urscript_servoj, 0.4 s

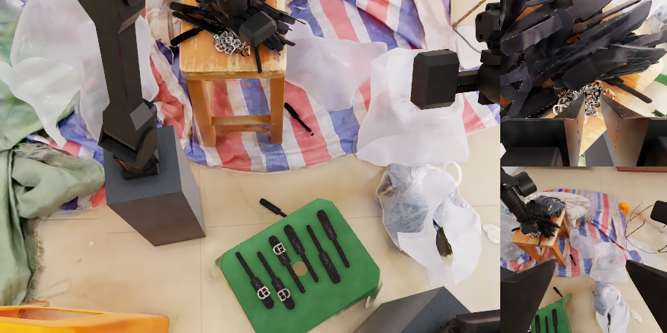R joints -35 70 74 -45 -1 -1, 277 -91 282, 59 48 -65, 63 -78 0, 86. L joints 49 107 70 -53 6 20, 330 297 28, 1 -11 -99, -32 -94 10, 16. Camera -145 -42 742, 31 21 -93, 53 -85 -2
servoj([-0.6142, 1.2235, 1.3001, -0.7792, -0.0098, -0.0117]) # right
rq_move(0) # right
servoj([0.8473, 1.8653, 1.2262, -0.9258, 0.1115, 0.3449]) # left
rq_move(206) # left

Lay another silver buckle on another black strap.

servoj([0.8562, 1.8227, 1.2871, -1.0176, 0.1111, 0.3545]) # left
rq_move(216) # left
